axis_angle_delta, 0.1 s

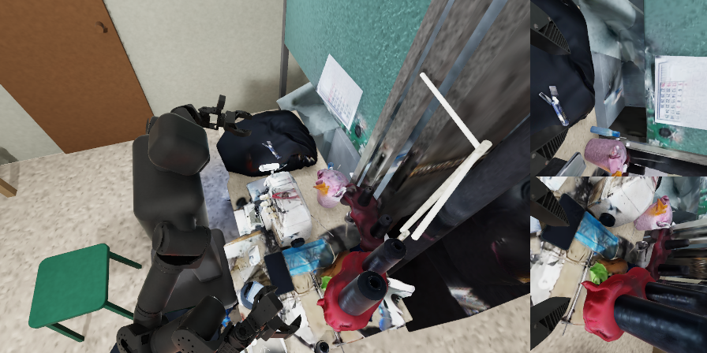R 261 -440 193, 74 31 -59, 39 -92 1, 94. L 368 326 192, 93 -27 -25, -28 -96 0, 94. Camera 143 -580 1079, 17 56 -81, 96 -29 0

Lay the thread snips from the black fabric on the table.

left position: 0.4 -0.4 -0.4; rotation: 0.46 0.53 -0.71 5.3; gripper: 8.8
